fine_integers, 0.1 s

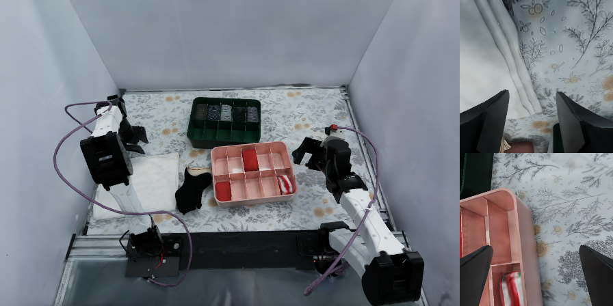R 291 -248 145, 85 15 -51, -4 -94 -34, 88. L 387 396 67, 4 3 -100, 100 -8 3, 50. Camera -178 21 951, 51 1 -86, -1 -100 -2
29094,-24844,14521,-24861,2907,-13697,8809,38686,39574,6697,-23106,-21261,-782,4955

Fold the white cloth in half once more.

29097,-24844,14525,-24860,2907,-13699,8808,37310,41307,5326,-20402,-22185,2120,4386
